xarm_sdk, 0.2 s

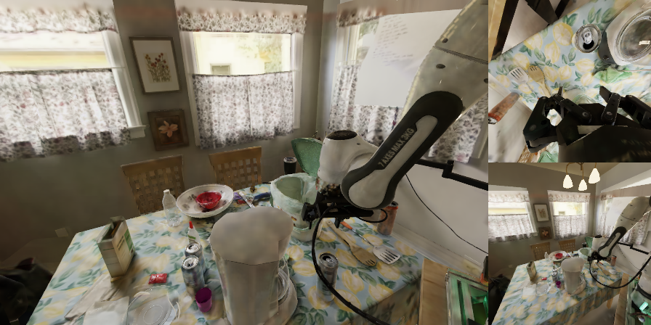R 417 -98 193, 12 -13 -98, 76 65 1, 88. Camera 226 477 663, 64 -68 -36, -75 -66 -7
arm.set_servo_cartesian([416.9, -97.6, 192.7, 179.7, 10.2, 130.7])
arm.set_gripper_position(848)

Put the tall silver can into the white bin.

arm.set_servo_cartesian([395.4, -66.2, 195.3, 180.1, 10.2, 134.2])
